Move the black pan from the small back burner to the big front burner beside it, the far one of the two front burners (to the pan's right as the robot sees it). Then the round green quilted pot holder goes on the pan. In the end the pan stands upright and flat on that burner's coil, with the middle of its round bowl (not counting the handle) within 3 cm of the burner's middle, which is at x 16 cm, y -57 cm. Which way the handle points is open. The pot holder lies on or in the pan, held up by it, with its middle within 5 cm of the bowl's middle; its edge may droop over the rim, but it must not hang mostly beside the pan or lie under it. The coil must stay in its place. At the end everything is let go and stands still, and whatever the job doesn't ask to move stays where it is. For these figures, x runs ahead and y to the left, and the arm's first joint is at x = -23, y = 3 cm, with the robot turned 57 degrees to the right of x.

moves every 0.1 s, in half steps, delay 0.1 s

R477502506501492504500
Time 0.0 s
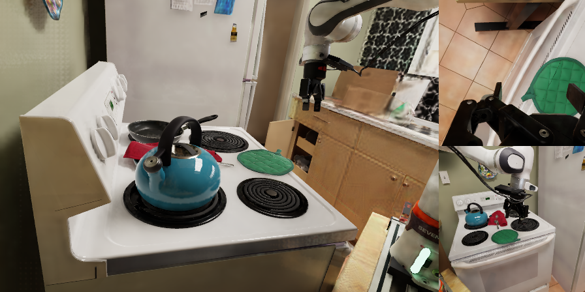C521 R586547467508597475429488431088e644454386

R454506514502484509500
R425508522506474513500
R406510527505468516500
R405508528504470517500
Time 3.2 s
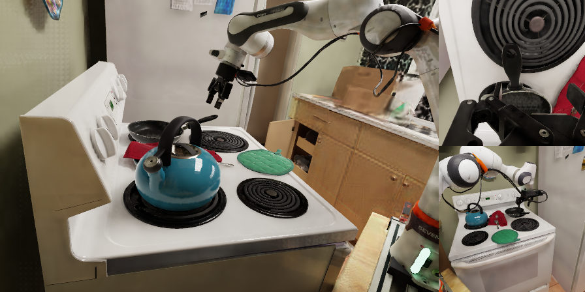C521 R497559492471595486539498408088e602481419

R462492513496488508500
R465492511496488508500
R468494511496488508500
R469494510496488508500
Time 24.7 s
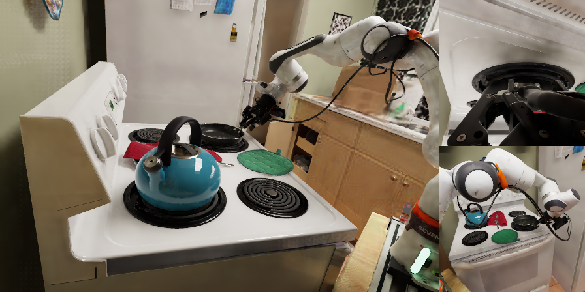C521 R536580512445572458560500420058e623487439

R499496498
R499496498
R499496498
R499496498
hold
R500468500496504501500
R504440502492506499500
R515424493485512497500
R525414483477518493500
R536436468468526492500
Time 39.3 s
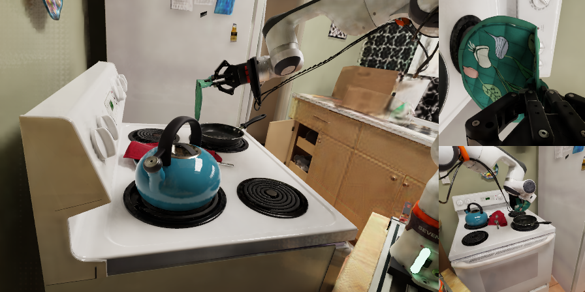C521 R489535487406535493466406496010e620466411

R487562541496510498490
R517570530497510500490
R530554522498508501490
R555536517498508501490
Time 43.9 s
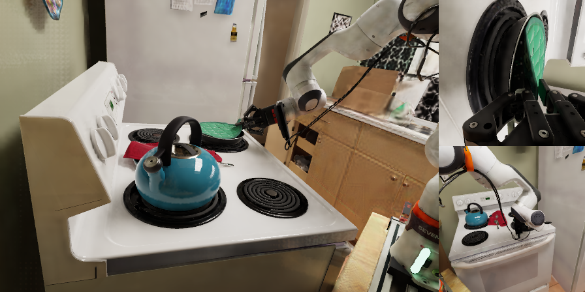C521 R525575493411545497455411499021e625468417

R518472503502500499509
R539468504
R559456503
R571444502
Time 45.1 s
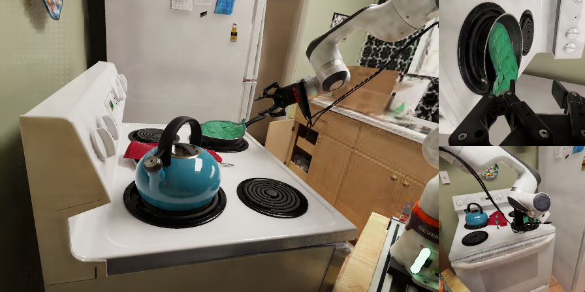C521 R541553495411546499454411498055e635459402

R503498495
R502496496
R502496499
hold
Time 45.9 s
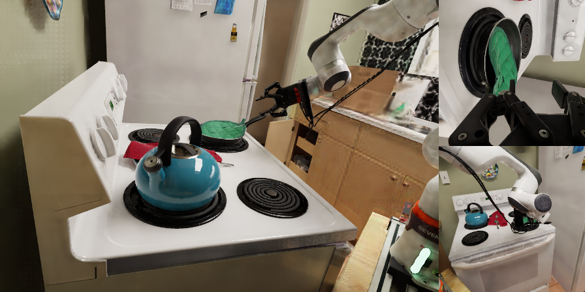C521 R542553494411545497455411499055e635459402

R497500503
R497500503
R497500503
R498500504
R498500504
R498500504
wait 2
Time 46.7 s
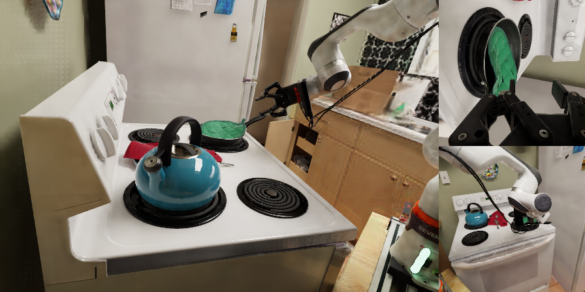C521 R542552494411545497455411499055e635459402

hold
hold
hold
hold
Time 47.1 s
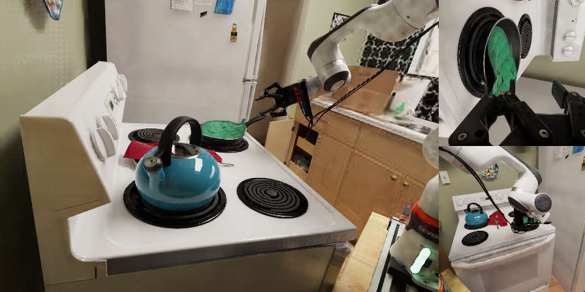C521 R542552494411545497455411499055e635459402

done
